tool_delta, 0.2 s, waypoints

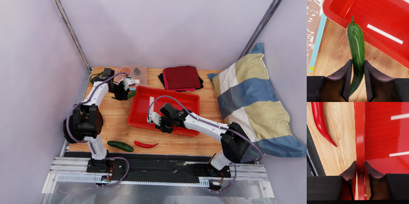R 67 909 371, -48 87 10, 17 -2 99, 14. L -167 863 576, 60 75 26, 40 0 -92, 23. Camera 995, 1 85 53, 100 -1 0

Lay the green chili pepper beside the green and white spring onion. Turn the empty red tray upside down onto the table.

R504494508507497495486 L462473462494500506477
